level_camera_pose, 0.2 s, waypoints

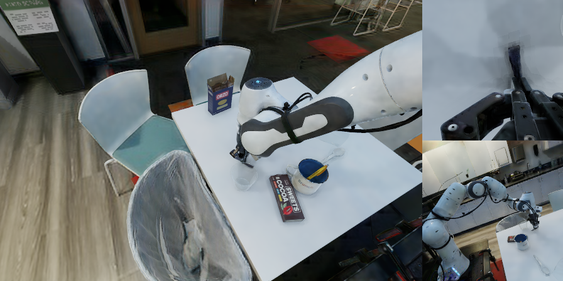R 138 647 463, 3 100 -1, -81 2 -58, 5. Camera 662, 2 76 65, 100 -2 0
R535662366503600499419502442005

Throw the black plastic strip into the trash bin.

R535647365503600499418502443000
